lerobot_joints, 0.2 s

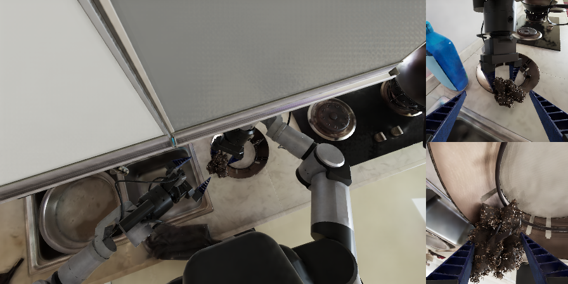R joints -61 -45 48 -70 -96 82 -28, 382 -118 64, -17 42 -89, -58 -78 -25, 68. L joints -32 62 -47 -129 49 21 84, 351 -20 188, 40 -85 -35, -91 -42 0, 103. Camera 200 -23 967, 28 -10 -95, -32 -95 0
{"right_j1.pos": -60.6, "right_j2.pos": -45.2, "right_j3.pos": 48.2, "right_j4.pos": -69.9, "right_j5.pos": -95.9, "right_j6.pos": 82.5, "right_j7.pos": -27.8, "right_grip.pos": 66, "left_j1.pos": -32.1, "left_j2.pos": 61.6, "left_j3.pos": -47.3, "left_j4.pos": -128.7, "left_j5.pos": 49.3, "left_j6.pos": 21.2, "left_j7.pos": 84.1, "left_grip.pos": 99}

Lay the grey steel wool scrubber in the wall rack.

{"right_j1.pos": -61.0, "right_j2.pos": -45.7, "right_j3.pos": 48.0, "right_j4.pos": -70.9, "right_j5.pos": -96.2, "right_j6.pos": 83.0, "right_j7.pos": -26.9, "right_grip.pos": 39, "left_j1.pos": -32.1, "left_j2.pos": 61.6, "left_j3.pos": -47.3, "left_j4.pos": -128.7, "left_j5.pos": 49.3, "left_j6.pos": 21.2, "left_j7.pos": 84.1, "left_grip.pos": 100}
